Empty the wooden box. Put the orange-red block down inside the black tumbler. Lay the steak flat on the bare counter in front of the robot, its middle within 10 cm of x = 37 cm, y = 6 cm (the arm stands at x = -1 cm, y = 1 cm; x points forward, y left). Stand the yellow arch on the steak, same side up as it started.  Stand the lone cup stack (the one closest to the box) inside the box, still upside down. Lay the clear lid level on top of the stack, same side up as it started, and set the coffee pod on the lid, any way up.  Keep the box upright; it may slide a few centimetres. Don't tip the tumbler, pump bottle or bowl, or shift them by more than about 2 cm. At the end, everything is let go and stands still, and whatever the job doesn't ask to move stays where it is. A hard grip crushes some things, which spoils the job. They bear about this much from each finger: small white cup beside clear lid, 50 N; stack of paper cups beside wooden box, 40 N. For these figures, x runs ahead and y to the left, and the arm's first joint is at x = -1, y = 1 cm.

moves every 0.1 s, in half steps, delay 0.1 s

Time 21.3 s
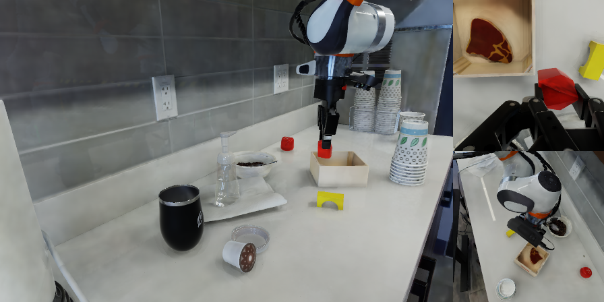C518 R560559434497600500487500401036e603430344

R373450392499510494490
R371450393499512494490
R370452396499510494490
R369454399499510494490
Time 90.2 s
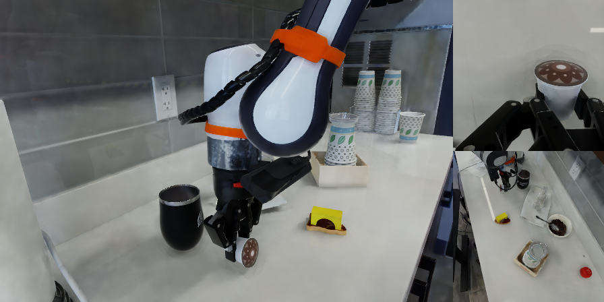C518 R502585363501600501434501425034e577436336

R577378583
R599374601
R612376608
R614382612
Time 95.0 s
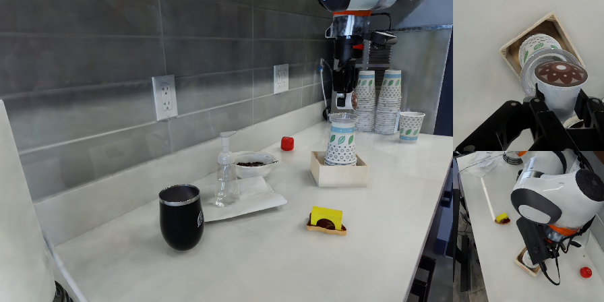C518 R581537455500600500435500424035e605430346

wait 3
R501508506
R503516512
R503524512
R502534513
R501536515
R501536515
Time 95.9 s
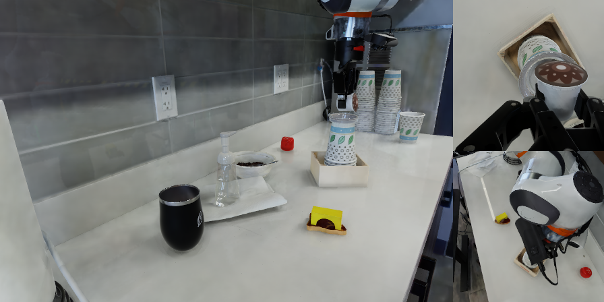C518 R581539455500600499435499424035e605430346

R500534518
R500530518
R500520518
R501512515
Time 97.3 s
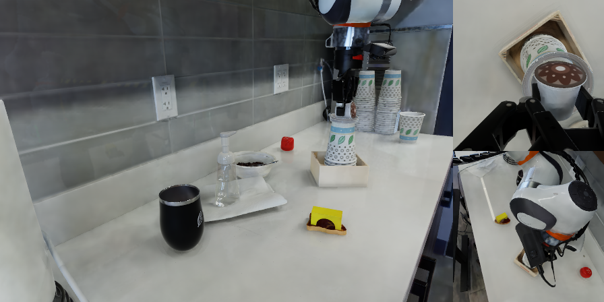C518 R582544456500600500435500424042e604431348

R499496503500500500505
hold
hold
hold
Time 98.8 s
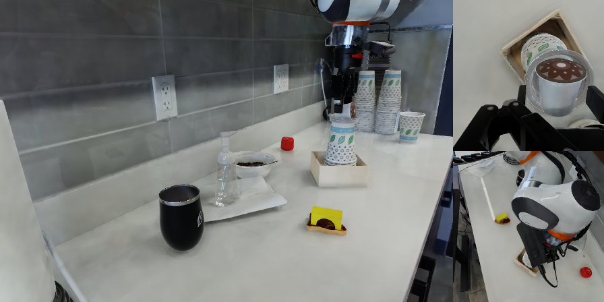C518 R581542457500600500435500424070e604431348

R504458494502500499517
R506462490502500499510
R528472471
R547482455
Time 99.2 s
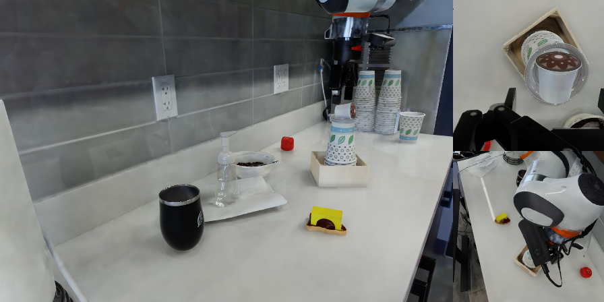C518 R581538457499600500435499424088e605431347

R573488434
R590492415
R587492414
R575492420
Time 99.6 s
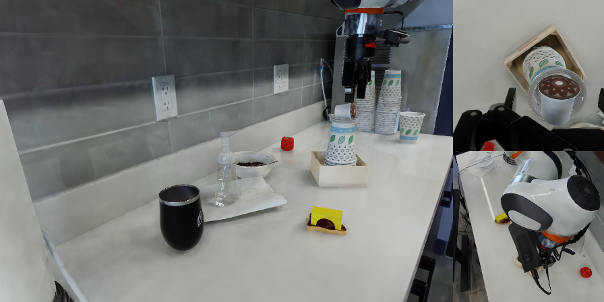C518 R590537452500600498434499425088e608429342

R552494437
R535496452506498499500
R520498468506498499500
R515500480505498497500
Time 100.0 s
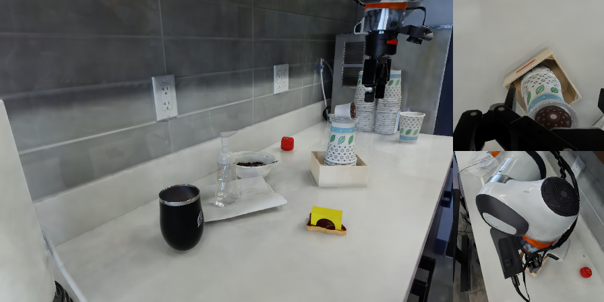C518 R597536444499600497434497425088e613426335

R512502488507498497500
R511502490507498497500
R511502490507498497500
R509500491505498497500
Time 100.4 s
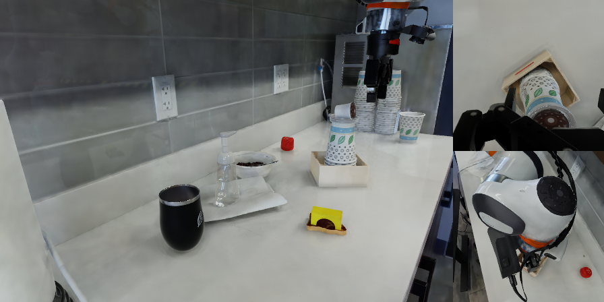C518 R598536443500600498434498425088e613426334

R506498490
R503498492
R500498496
hold
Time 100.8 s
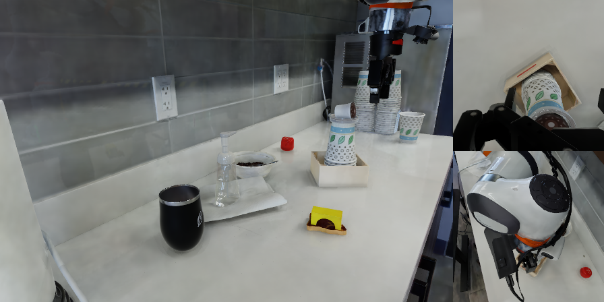C518 R599536442500600499435500424088e614426332

hold
R496502502
R497502504
hold
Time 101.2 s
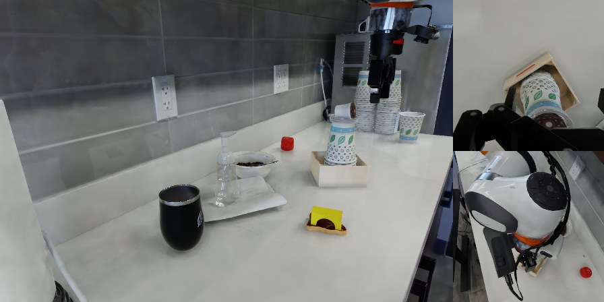C518 R599536441500600500435500424088e615425331

R502502504
R502502504
R502502504
R500502504
R500502504
R500502504
R500502504
R500500504
R500500504
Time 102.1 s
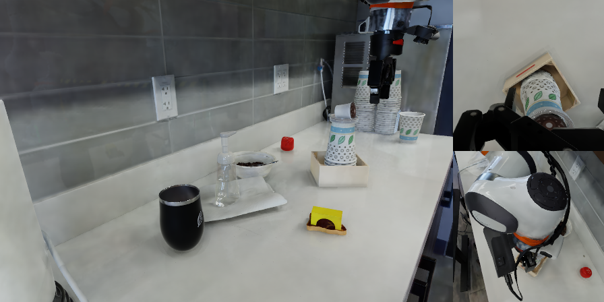C518 R599536441500600500435500424088e615425332

R500498504
hold
hold
hold
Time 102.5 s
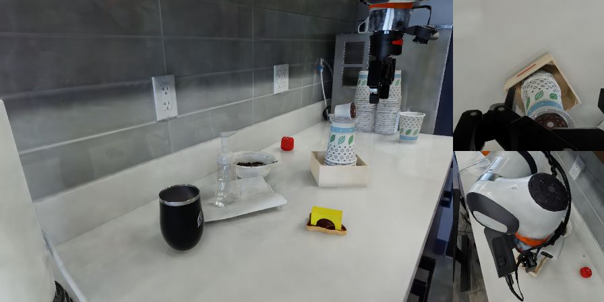C518 R599536442501600500435500424088e614425332

hold
hold
hold
hold
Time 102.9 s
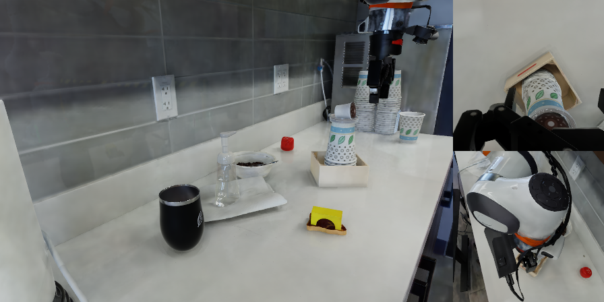C518 R599536442501600500435500424088e614425332

hold
hold
hold
hold
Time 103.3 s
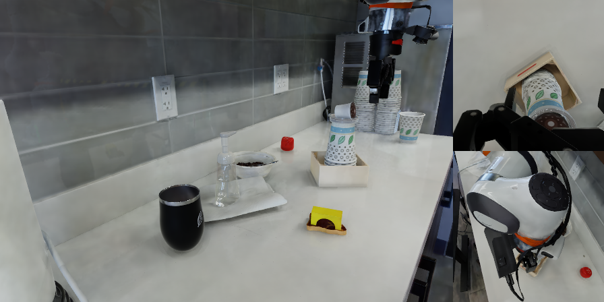C518 R599536442501600500435500424088e614425332

hold
hold
hold
hold
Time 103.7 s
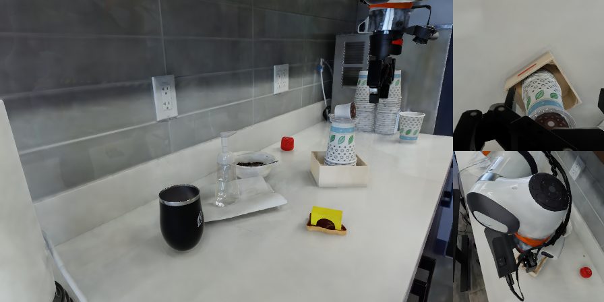C518 R599536442501600500435500424088e614425332

done
